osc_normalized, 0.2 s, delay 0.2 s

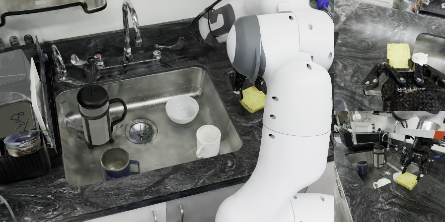R 527 -195 54, -39 -10 -91, -22 98 -2, 66. Camera -284 312 1001, 64 -19 -75, -27 -96 1

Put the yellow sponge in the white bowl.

[0.000, 0.000, 0.000, 0.000, 0.004, 0.000, 0.40]
